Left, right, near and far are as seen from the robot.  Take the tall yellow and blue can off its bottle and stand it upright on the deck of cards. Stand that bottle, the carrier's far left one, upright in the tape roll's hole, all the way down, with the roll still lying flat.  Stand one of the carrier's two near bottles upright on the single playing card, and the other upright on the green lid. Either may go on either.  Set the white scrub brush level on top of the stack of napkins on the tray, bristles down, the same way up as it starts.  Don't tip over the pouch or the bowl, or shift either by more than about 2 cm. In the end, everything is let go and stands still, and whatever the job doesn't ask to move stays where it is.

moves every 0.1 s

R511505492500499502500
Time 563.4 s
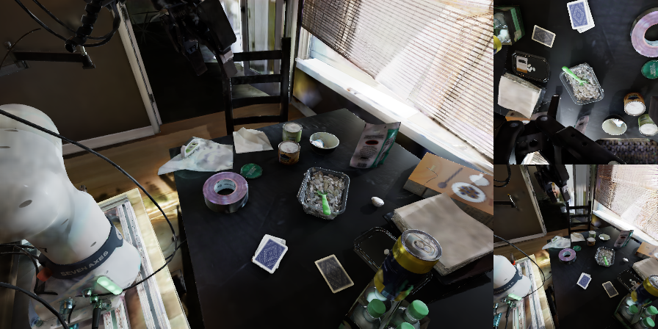C541 R486540352533594502437520575088e364497286

R523510484500497503500
R532514478499496504500
R540516473499495504500
R544517472498494504500
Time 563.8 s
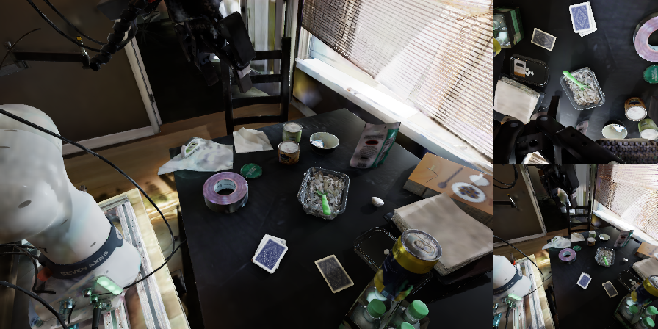C541 R492545347529596504434517573088e368493287

R546516472498494504500
R535509479498495503500
R536508479498496503500
R538508477498495503500
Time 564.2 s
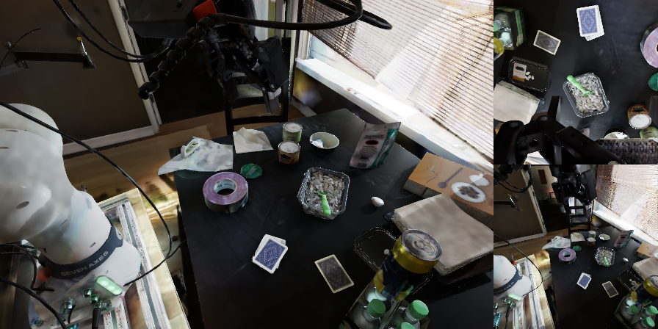C541 R502550341524597505430514570088e376487289

R543510473498495503500
R535508478498496502500
R536509477497496502500
R538510476497495502500
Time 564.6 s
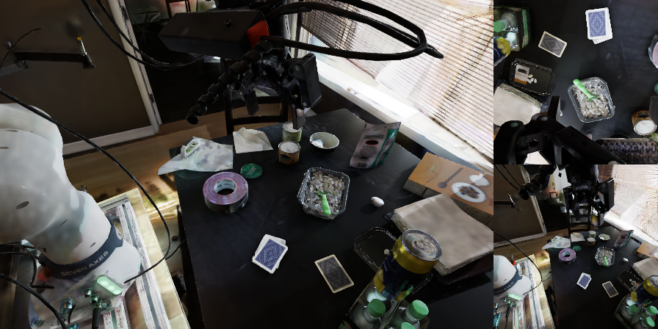C541 R510553335520598505427511568088e384482292

R543512472497494503500
R535508477498495502500
R537509477497495503500
R539510477497495503500
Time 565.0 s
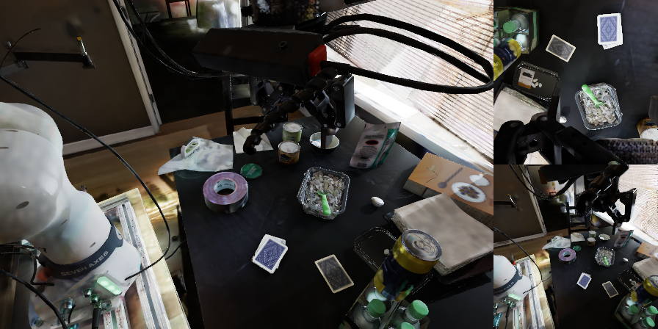C541 R518557329516599505425509565088e392478294

R543512475498494503500
R535509482498496502500
R536510482499495503500
R538511483499495503500
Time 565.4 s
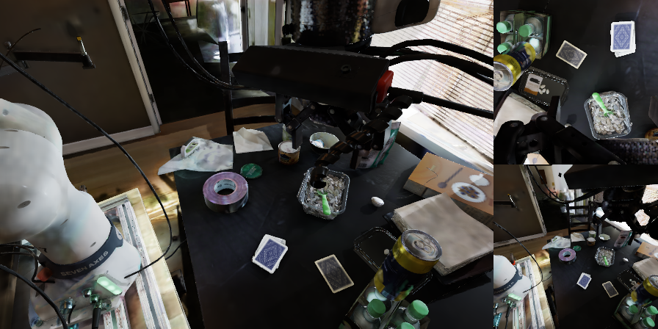C541 R527561322513599502422508563088e402475298

R543512480500494504500
R535509485500496503500
R537510483500496503500
R539511482499495503500
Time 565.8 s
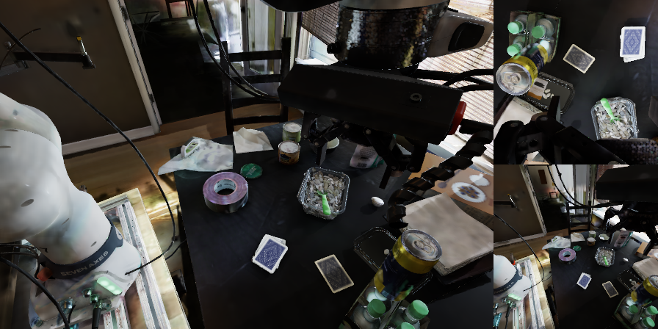C541 R536565315508600502420505559088e414473303

R543512479499495504500
R535509484499496503500
R536511483499496503500
R537513482499495504500
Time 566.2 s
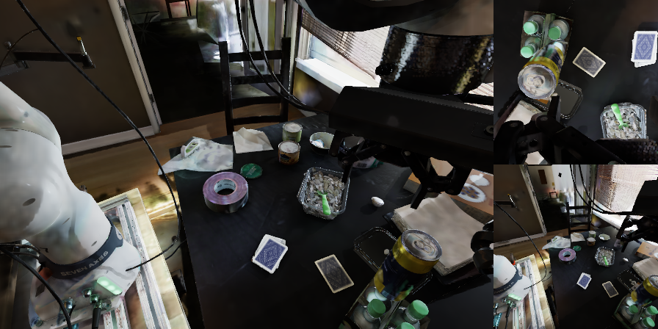C541 R546569310505600501418503557088e426473309

R538514480499495504500
R539518478498495504500
R536520479498496504500
R532519482499497504500
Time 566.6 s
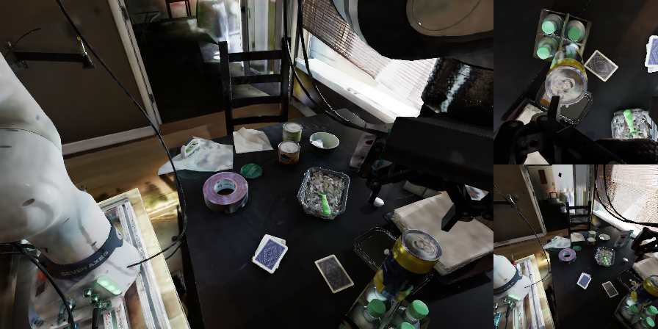C541 R555575304502600500416501554088e438476316

R525515485499497503500
R518513488500498502500
R512511492
R508510495
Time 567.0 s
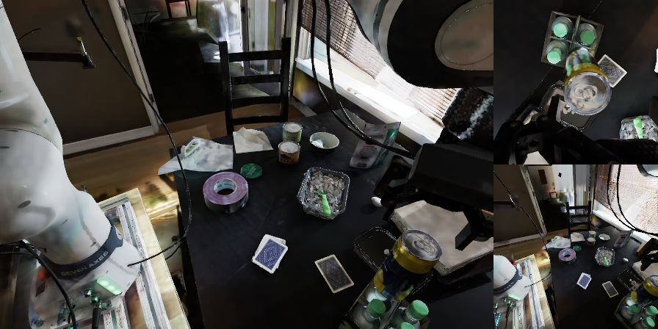C541 R560580301500600499415500553088e446479320

R507508496
R507507497
R508507497
R508507497
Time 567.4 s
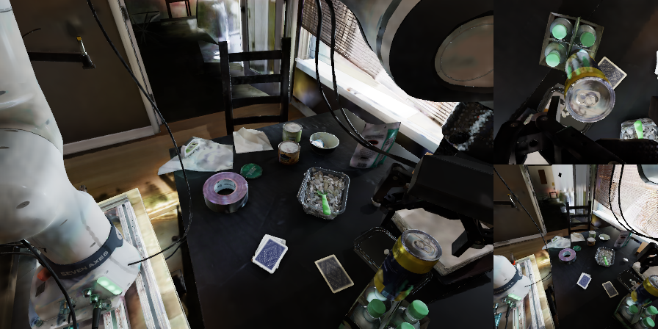C541 R560583301498600499415499553088e448480321

R509507496
R509506497
R508503498
R507500499
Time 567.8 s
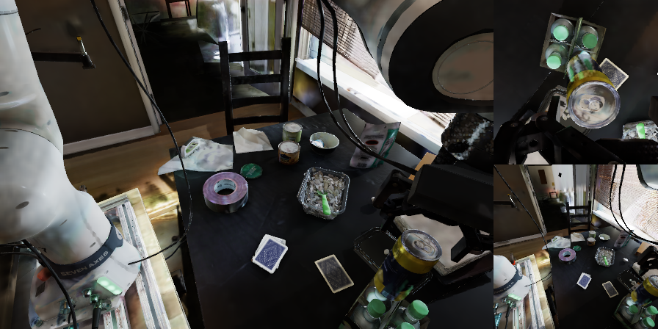C541 R560586300498600499415499553088e450480322

R507498499
R507498499
R507498499
R506499499
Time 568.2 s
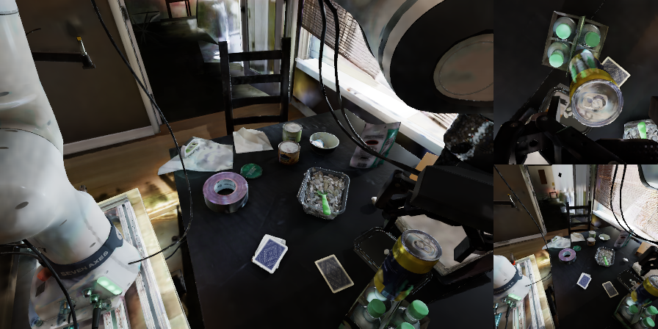C541 R561585300499600500415499553088e450481321

R504499500
R502500501
hold
hold
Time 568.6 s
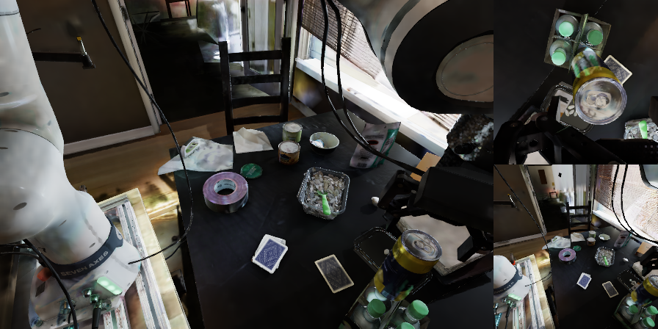C541 R562585300500600500415500552088e450481321

hold
hold
hold
R500508500500500500488
R501515500500500500488
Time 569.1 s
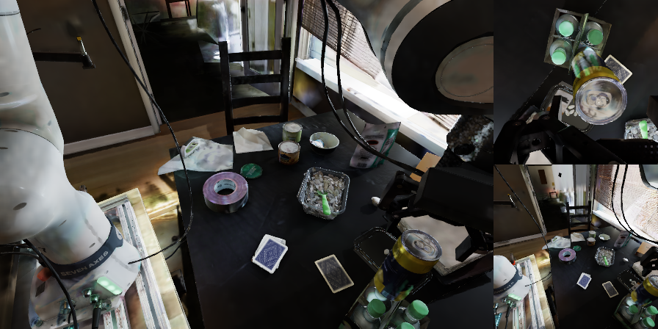C541 R563586300500600500415500552080e451481322

R501519501500500500491
R500521501
R499518501
R498515501
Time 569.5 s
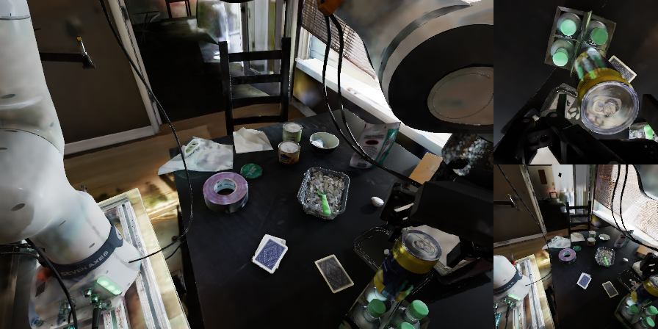C541 R564591300500600500415500552076e453483323

R497513501
R497511501
R496511502
R496510502
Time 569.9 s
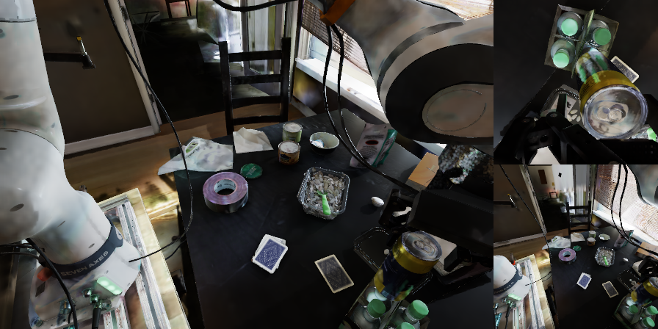C541 R564594300500600500415500552076e455483323

R496507502
R495505501
R495503501
R495502501
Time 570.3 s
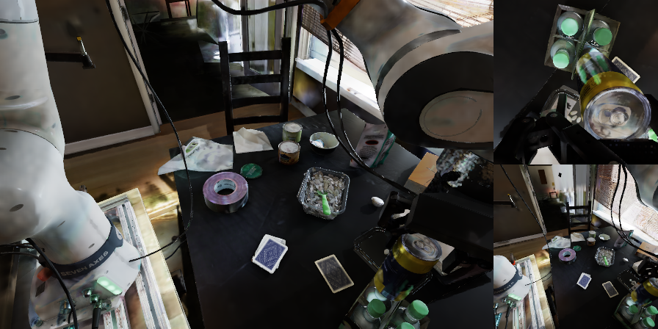C541 R564595300500600500415500552076e456484324

R495502501
R495502502
R495501502
R496500502
R497498502
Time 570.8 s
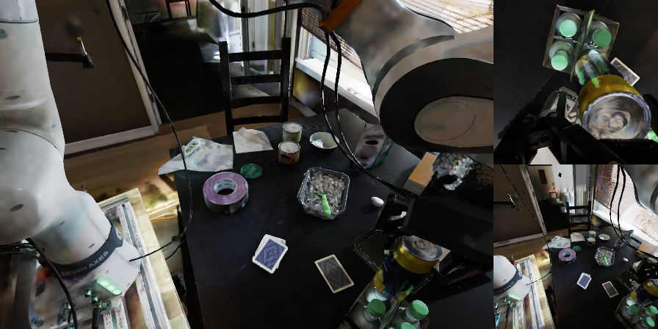C541 R564596300499600500415500552076e456484324

R497497502
R498497502
R498497501
R499498501
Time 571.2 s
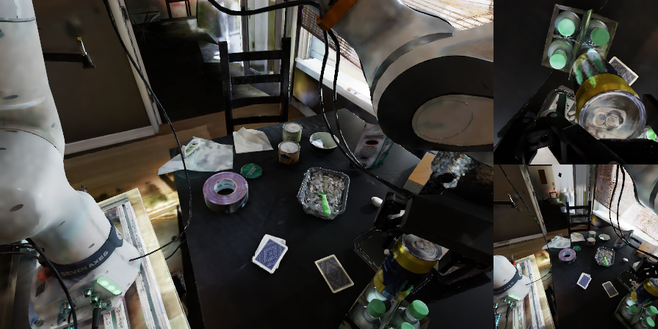C541 R563595300500600500415500552076e455483323

hold
hold
hold
hold
R500501499499500501460
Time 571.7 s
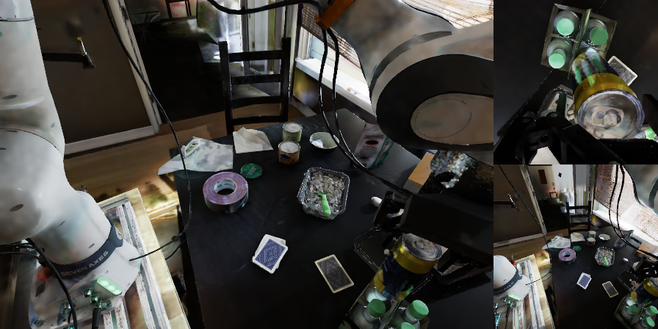C541 R563595301500600501415500552074e454483323

R501500499499500501460
R501501499499500501460
R501501499499500501460
R496488502499500501460
